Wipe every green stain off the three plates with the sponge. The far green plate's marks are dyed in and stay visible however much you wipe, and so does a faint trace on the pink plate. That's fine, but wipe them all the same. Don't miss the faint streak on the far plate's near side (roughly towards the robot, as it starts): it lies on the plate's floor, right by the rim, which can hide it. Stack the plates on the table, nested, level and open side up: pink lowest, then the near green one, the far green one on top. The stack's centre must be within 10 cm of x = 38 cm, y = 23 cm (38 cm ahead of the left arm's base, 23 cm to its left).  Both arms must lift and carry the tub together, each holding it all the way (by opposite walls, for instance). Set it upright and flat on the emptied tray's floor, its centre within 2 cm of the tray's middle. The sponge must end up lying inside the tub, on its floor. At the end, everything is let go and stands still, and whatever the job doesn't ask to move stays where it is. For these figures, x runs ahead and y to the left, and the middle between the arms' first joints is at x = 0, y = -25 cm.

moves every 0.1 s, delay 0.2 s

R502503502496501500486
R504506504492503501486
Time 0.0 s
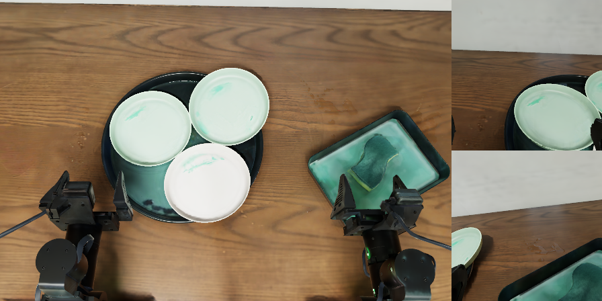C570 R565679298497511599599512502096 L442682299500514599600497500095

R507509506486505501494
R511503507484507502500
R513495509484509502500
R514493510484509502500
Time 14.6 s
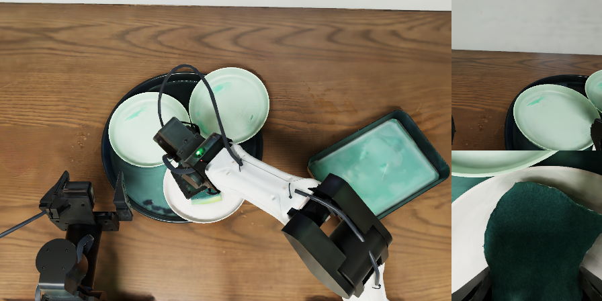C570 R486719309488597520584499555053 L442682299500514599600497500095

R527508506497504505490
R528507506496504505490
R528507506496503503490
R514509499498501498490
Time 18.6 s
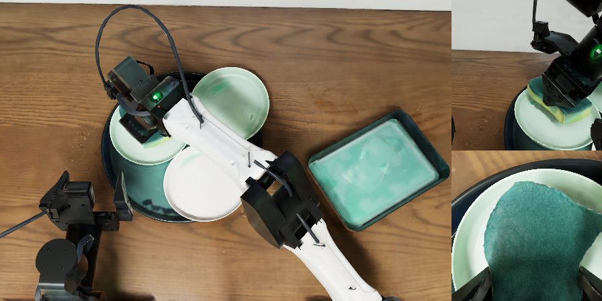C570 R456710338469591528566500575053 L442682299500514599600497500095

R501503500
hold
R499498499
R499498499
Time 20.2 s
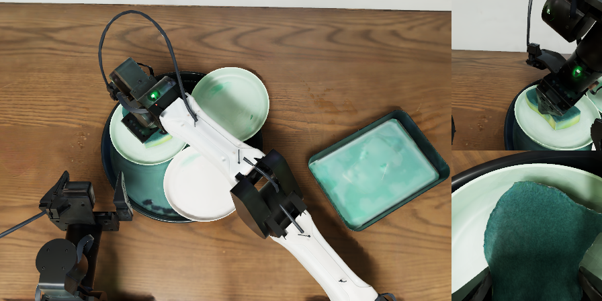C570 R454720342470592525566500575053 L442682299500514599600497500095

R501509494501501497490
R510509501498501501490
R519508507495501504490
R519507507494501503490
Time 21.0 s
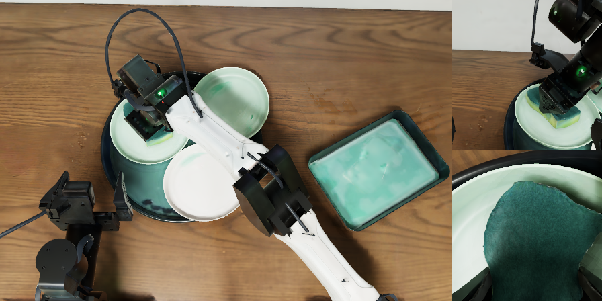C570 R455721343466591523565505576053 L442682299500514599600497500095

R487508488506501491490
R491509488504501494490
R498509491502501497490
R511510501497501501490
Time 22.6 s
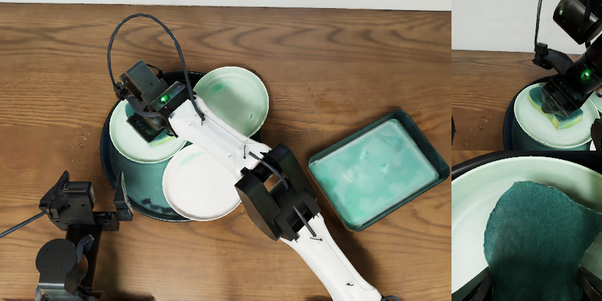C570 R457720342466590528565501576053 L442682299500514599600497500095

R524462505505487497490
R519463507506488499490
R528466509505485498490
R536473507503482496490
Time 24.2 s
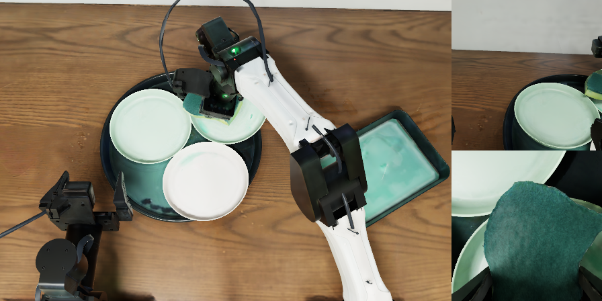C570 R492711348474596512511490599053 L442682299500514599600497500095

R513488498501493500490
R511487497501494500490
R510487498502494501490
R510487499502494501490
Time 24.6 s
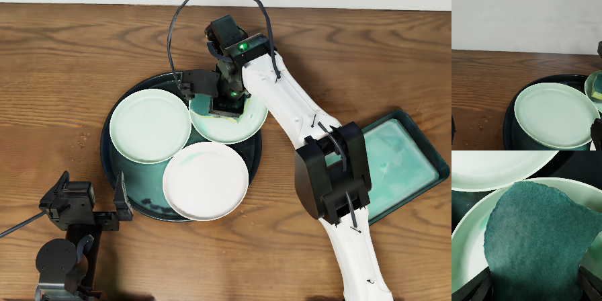C570 R497712348475596510503490599053 L442682299500514599600497500095

R508487498502496501490
R506487497
R503487495
R503487495
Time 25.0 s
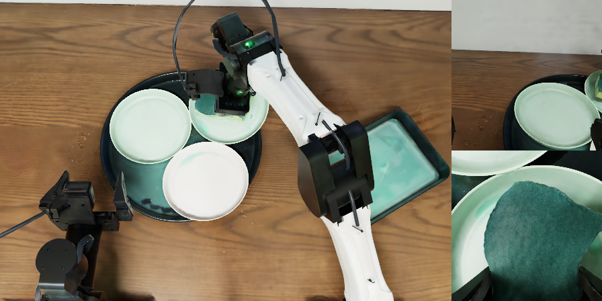C570 R499712349475596510499489599053 L442682299500514599600497500095

R503487495
R502488497
R501493499
hold
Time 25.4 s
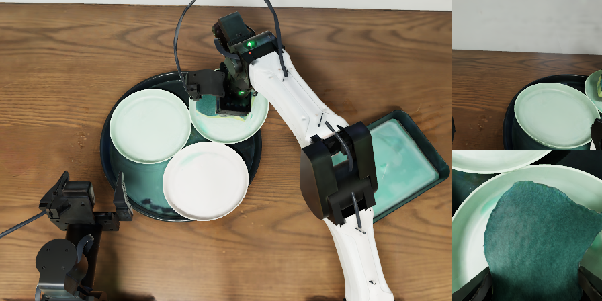C570 R499709348474596511498488599053 L442682299500514599600497500095

R501503499
R501503499
R500502500
hold
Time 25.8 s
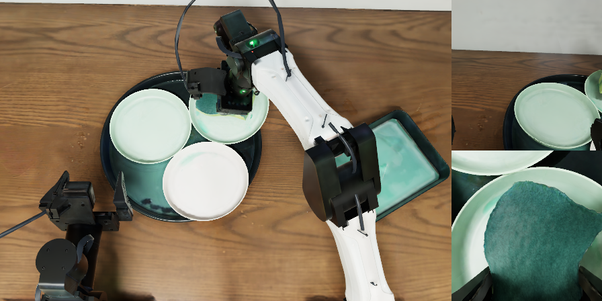C570 R499708348474596511498488599053 L442682299500514599600497500095

hold
R496510505499497497490
R492520510499495495490
R489529514501495496490
R493541512500497496490
R497538508500498496490
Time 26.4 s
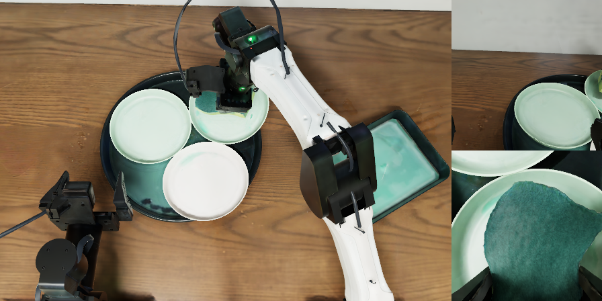C570 R498709350474596510495488599053 L442682299500514599600497500095

R498531506500499497490
R498524498503499497490
R499523488504499496490
R504517484502499495490
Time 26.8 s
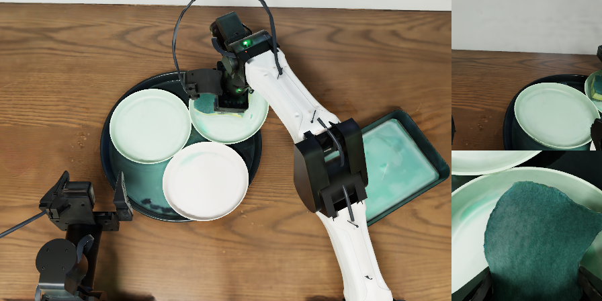C570 R497715352474596512494487599053 L442682299500514599600497500095

R505509485500499494490
R505510498497500495490
R506508507495500496490
R504507517494501498490
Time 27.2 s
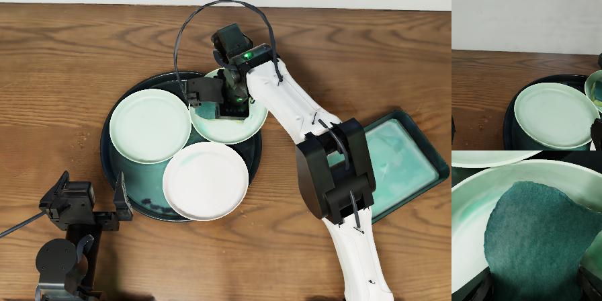C570 R498718350474596514494484599053 L442682299500514599600497500095

R499509524494501500490
R497513519496501500490
R492514512
R490514498501499500490
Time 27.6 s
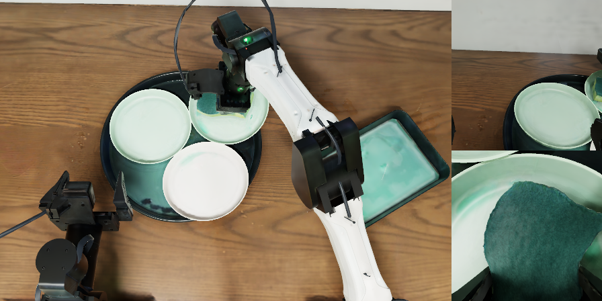C570 R499716353477597507495491599053 L442682299500514599600497500095

R490516490504498499490
R497506485502499498490
R501495482499499496490
R502494488499506498490
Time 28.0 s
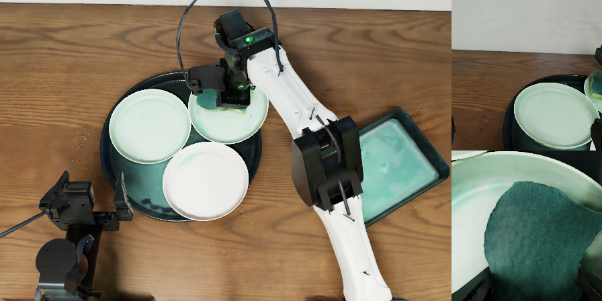C570 R499717355474596511495488599053 L442682299500514599600497500095

R502493495502514500490
R501494499504520501490
R500495501504523502490
R499495501504524502490
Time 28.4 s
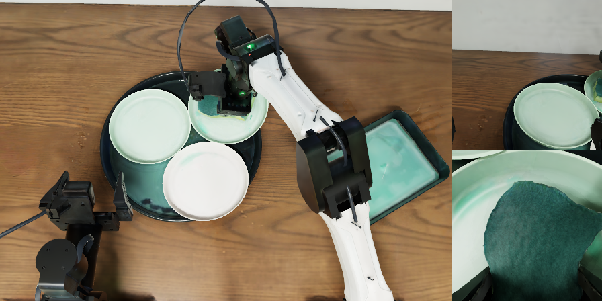C570 R500717352475596512501488599053 L442682299500514599600497500095

R498495500504525502490
R497496499504525502490
R497496500504526502490
R497498502504526502490
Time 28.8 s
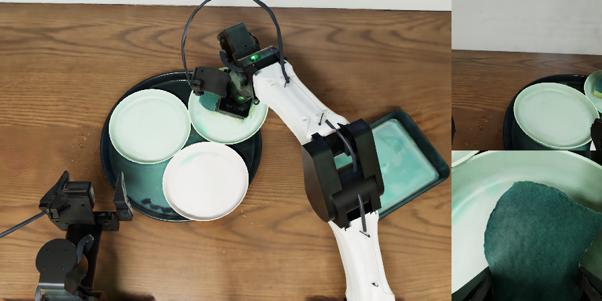C570 R501716353475594523526484595053 L442682299500514599600497500095

R497500505504527502490
R498502506504527503490
R499504505504527503490
R499506503503520501490
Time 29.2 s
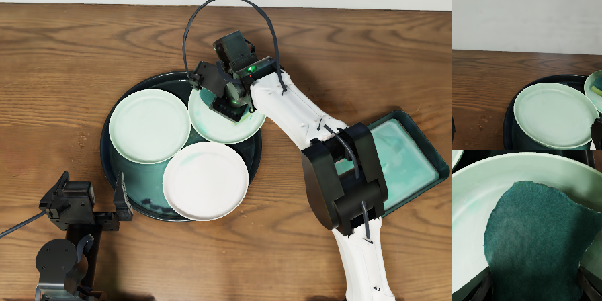C570 R500717354477592531546481587053 L442682299500514599600497500095

R500509500501513499490
R505508500501507498490
R510506500500505498490
R514506496500504498490
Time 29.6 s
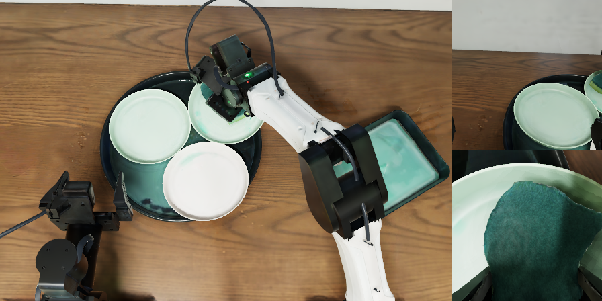C570 R500717356480590537560481578053 L442682299500514599600497500095

R516506492500503498490
R514507487500503497490
R512508486499503497490
R504509487499503497490
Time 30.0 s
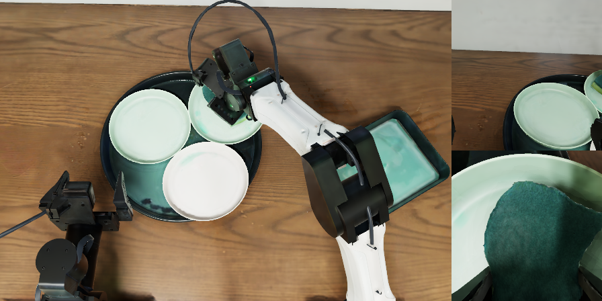C570 R502717353479590539560481577053 L442682299500514599600497500095

R498510488499503497490
R493510494500503497490
R489510497500503497490
R487509502499502498490
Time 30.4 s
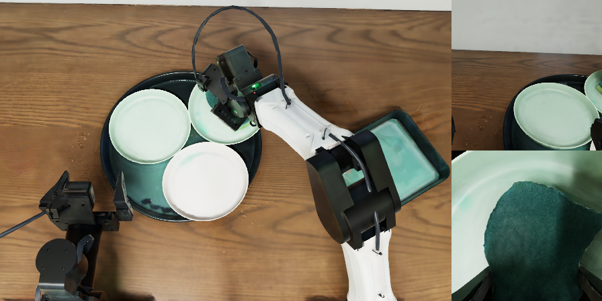C570 R503717351480590539561481577053 L442682299500514599600497500095

R486509509
R492504513501502499490
R497501513503502500490
R500496506504506500490
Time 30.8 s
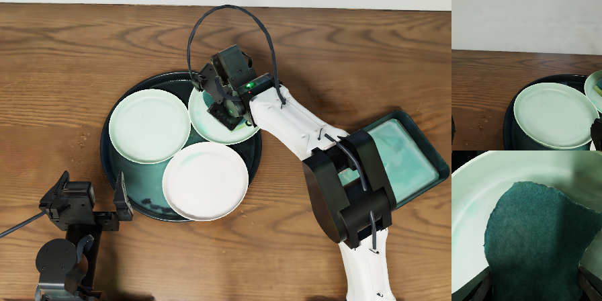C570 R501716352480590538561481577053 L442682299500514599600497500095

R500490503504510501490
R501490501504517502490
R501489501505522502490
R499489502506525503490
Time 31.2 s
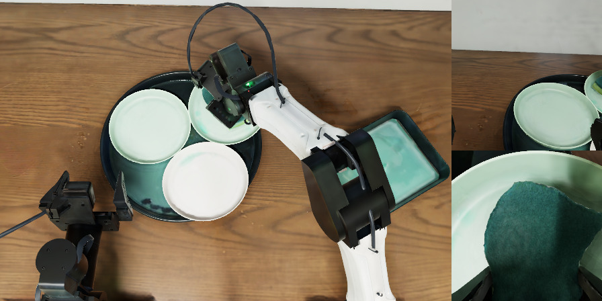C570 R501716352481590540565481574053 L442682299500514599600497500095

R498490501506527503490
R500491501506528503490
R501491502507529502490
R502490502507529502490
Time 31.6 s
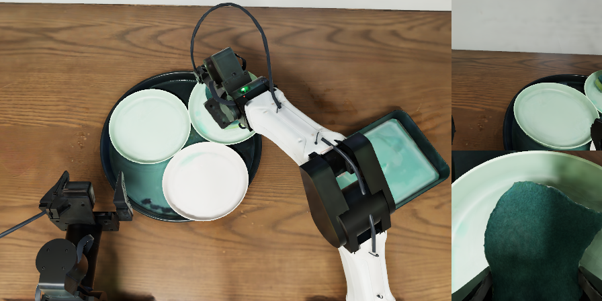C570 R501715352488588545579482558053 L442682299500514599600497500095

R502490502507530502490
R501489503508530503490
R499487506509530503490
R498486508509530503490
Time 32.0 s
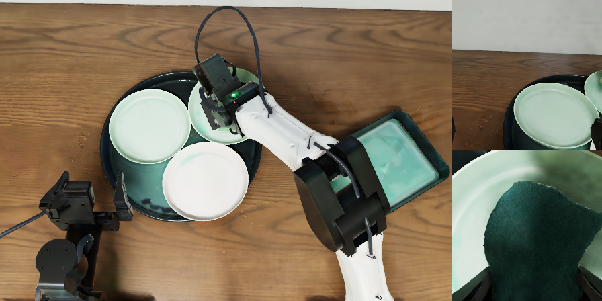C570 R502715351498587549592482536053 L442682299500514599600497500095

R497487510510530503490
R497494509509530503490
R498501507508529502490
R499503506508529502490
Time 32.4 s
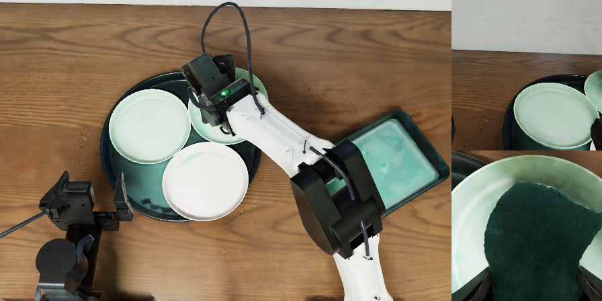C570 R503709351508585552598485509053 L442682299500514599600497500095

R498501506509529502490
R497499506509529502490
R497499507510529502490
R496500507510529502490
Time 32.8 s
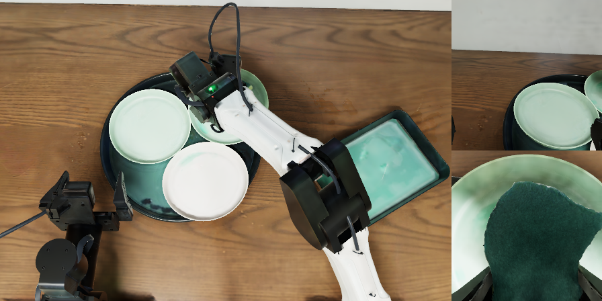C570 R503709350520585549598487483053 L442682299500514599600497500095

R497500507510529502490
R496501507511529502490
R496501506512528502490
R495502506511521500490
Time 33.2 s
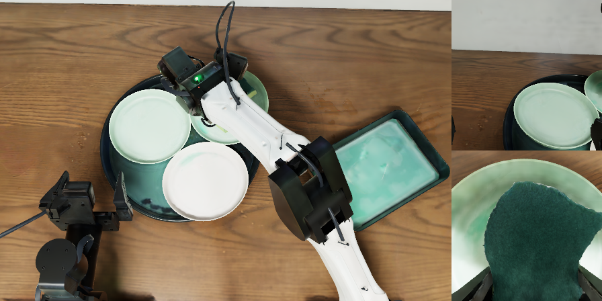C570 R504708350531585544590490457053 L442682299500514599600497500095

R495503506510513499490
R495504506508507498490
R496505505506503497490
R496505505505502496490
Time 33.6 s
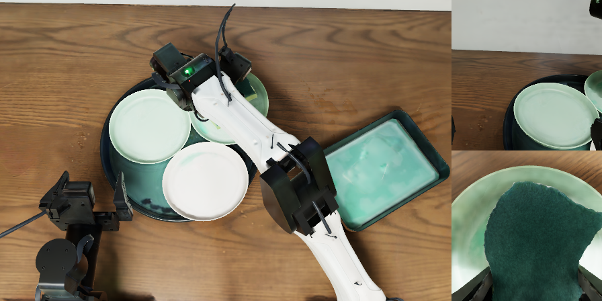C570 R504707350536584541580495440053 L442682299500514599600497500095

R497506503504501495490
R498505502503501496490
R500502502502500497490
R500499502
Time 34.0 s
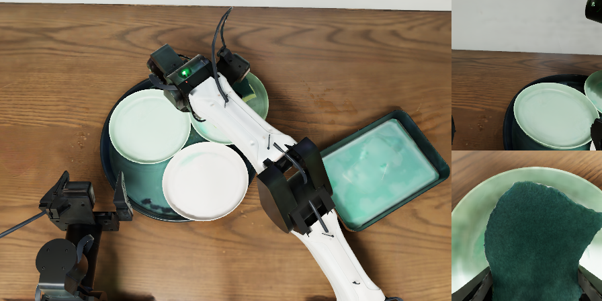C570 R503708351538582543579496439053 L442682299500514599600497500095

R501498502
hold
hold
hold
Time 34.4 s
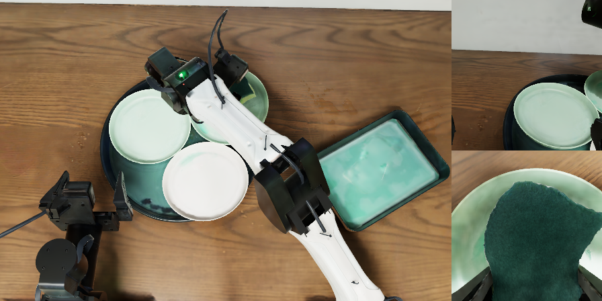C570 R503708352540580544579495438053 L442682299500514599600497500095

R497509498501501498490
R495518496502502496490
R495527495502502496490
R496531496
R500525498
